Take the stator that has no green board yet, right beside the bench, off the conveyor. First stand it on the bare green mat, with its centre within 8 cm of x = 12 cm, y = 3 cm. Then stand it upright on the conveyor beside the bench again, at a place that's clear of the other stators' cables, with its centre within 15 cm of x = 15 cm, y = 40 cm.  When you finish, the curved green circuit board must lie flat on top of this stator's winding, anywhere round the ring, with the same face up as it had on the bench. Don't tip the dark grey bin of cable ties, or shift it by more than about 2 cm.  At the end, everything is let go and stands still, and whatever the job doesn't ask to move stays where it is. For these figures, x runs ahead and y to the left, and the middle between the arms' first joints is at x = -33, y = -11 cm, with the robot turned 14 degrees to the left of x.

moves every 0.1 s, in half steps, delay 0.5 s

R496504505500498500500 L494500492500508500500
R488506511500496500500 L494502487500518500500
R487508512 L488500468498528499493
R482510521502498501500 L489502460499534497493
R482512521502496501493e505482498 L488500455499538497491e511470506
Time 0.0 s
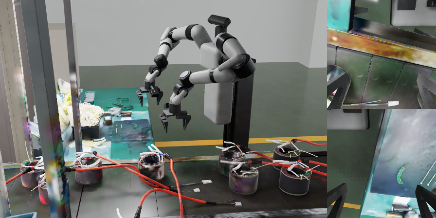C521 R481681740499600501405499468089e514595809 L514684656501600502594498533089e581596621

R481514523502494501493e504480495 L486500455498538499495e506474506
R473512522501492503491 L482496455497538501493
R470512519499490502495 L485498459500538500495
R471518528502492501493 L484500456498538499493
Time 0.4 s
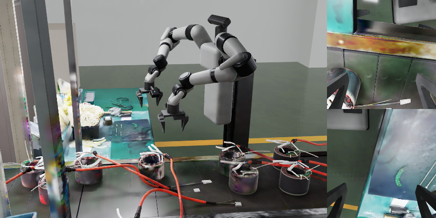C521 R480682740499600499407499464089e514594809 L510684652501600502599499515082e582594621

R472520530502492501500 L484502454498538499495
R472522530502490501492 L484502460499538497493
R470520532502490501494 L486504463501538498495
R466520535502490501492 L484506467501540498493
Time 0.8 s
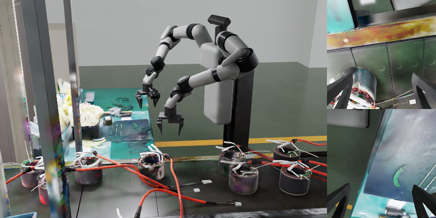C521 R476685743500600499410499457077e515593809 L506684644500600502599500486073e583590622

R466520535502488501495 L483506464501540498495
R466522535502488501492 L481506464500540500493
R467520533502490501494 L480508465502540501500
R465520532502490501491 L480510467502540501494
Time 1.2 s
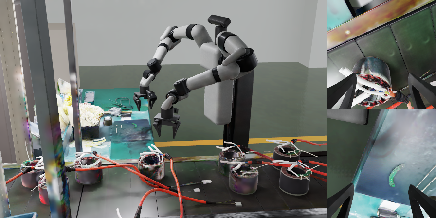C521 R472690747500600499413500450067e515594810 L502683634500600500592500460064e582591622

R468522531502488501495 L478510467503540499500
R468522529502488501492 L477510469504540499495
R470522525500488500495 L475512468504538501500
R471524522499490502494 L477514469503540499500
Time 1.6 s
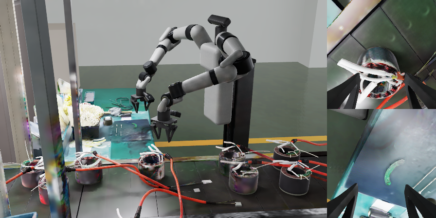C521 R467695752501600499419500442057e515595810 L499683625500600499577499436055e577594621

R474526520499492502500 L477516469503540499500
R484516509 L485514488504524499500
R485512505 L490516492505520498500
R483512505501500504500 L488514485505524498500
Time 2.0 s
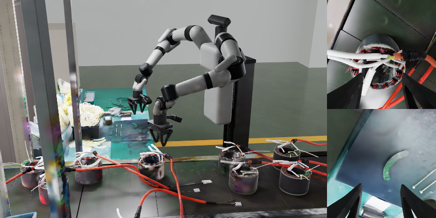C521 R462700758501600500425501434046e514598810 L494683616499600498556499417048e570600621

R485516505501498503500 L485514482503522499500
R487510506 L494520500505514498500e480530508
R486506504 L498522506505512498500e487520508
R483506505 L494510498503512499500
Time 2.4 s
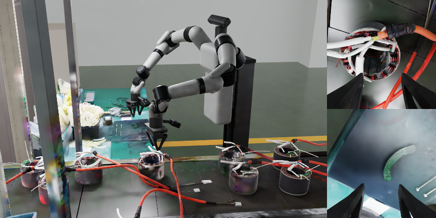C521 R460704760502600500427501431044e513600809 L490684609500600498537498407048e562608622

R486506504499498504500 L489500494502512501500
R488506504 L490502503504510501500
R488502504 L492504506504510501500
R486502504 L495506502503510499500e487468508
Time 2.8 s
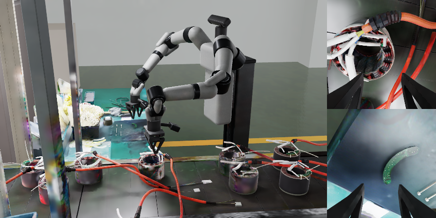C521 R459707761502600500428502431044e512602809 L489687606501600499527499404048e558615624

R486502504 L489500496499508502500e481460510
R486504504 L484490490499506504500
R488500504 L487488493
R489498502 L494498504
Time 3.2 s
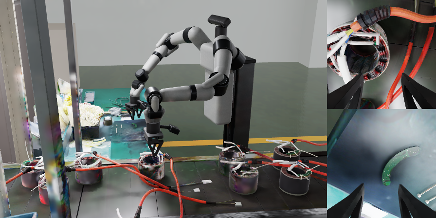C521 R459709761502600500429501430044e512603808 L489687603501600500521500402048e555615625

R489496502 L497504509e494490504
R489496502 L499506508e494490504
R489494502 L496500505
R489496502 L495496502
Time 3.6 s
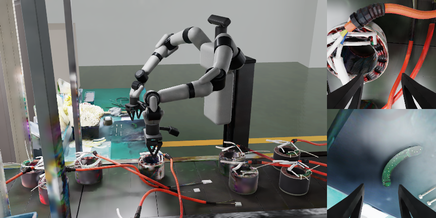C521 R459710762502600500429501430044e511604808 L487686601500600499517499401048e554611626

R490496503 L497500503
R496498501
hold
hold
